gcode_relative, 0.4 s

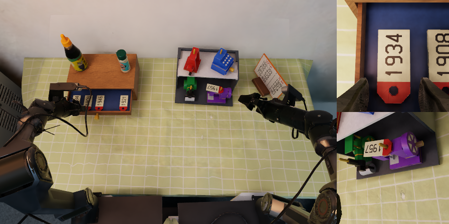R 325 -251 170, 58 47 -67, -9 -78 -62, 95. L 343 396 95, 49 1 -87, 1 -100 -1, 41. Camera -13 19 861, 40 2 -91, 2 -100 -1

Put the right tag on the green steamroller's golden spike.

T1 G91 G1 X0.0 Y0.0 Z0.0 A0.0 B0.0 C0.0 S95.5
T2 G91 G1 X2.8 Y-0.5 Z-10.3 A0.0 B0.0 C0.0 S42.2
